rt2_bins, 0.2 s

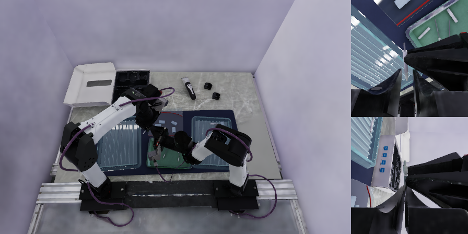R 258 90 139, 39 92 -8, 3 7 100, 4. L 255 109 153, 19 -14 -97, -61 -79 0, 17. Camera -177 2 965, 52 -3 -86, -2 -100 3

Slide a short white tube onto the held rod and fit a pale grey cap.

0 129 127 128 129 128 129 255 126 129 136 128 128 128 200
